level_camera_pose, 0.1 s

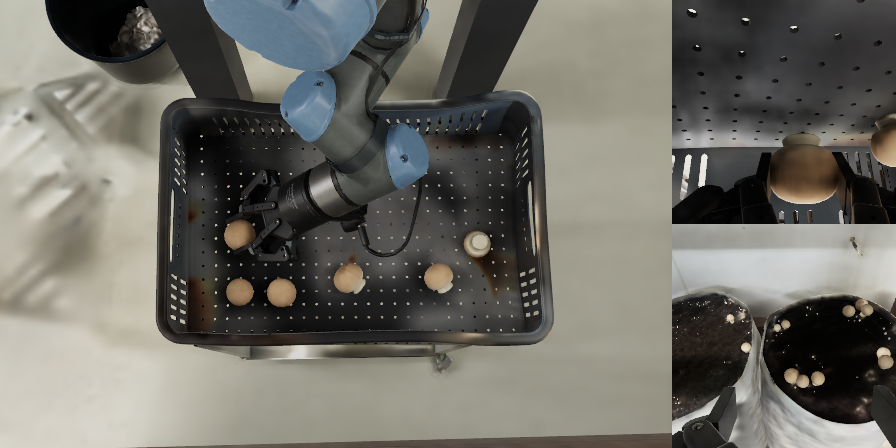R 298 520 1004, -4 54 84, 100 1 4, 88. L -157 1197 209, -75 62 -23, 26 -4 -96, 42. Camera 1892, -1 98 19, 100 1 0
R575630501496554584600501504088 L461799302425562477526496404042

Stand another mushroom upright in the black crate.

L460803302419554476527496404002
